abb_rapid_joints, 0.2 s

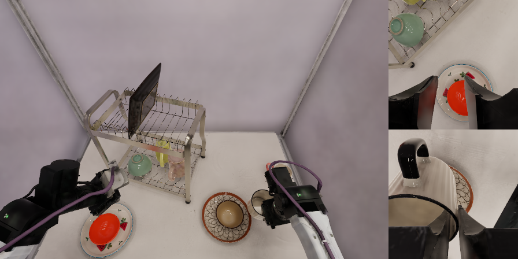R joints 5 65 70 -84 15 86, 191 -297 199, 21 -23 -95, -97 -16 -17, 7. L joints -21 58 77 -59 15 34, 224 194 298, 56 -51 -66, -80 -53 -27, 32. Camera -51 -56 877, 69 1 -72, 1 -100 0
T_ROB_R: MoveAbsJ [5.4,64.7,69.6,-83.7,14.5,85.9], vmax, fine, tool0;
T_ROB_R: g_MoveTo 6.8;
T_ROB_L: MoveAbsJ [-21.5,57.8,76.8,-59.0,15.4,34.1], vmax, fine, tool0;
T_ROB_L: g_MoveTo 32.2;

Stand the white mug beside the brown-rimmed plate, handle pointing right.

T_ROB_R: MoveAbsJ [-13.3,74.8,67.6,-72.9,8.7,72.5], vmax, fine, tool0;
T_ROB_R: g_MoveTo 0.0;
T_ROB_L: g_MoveTo 32.8;
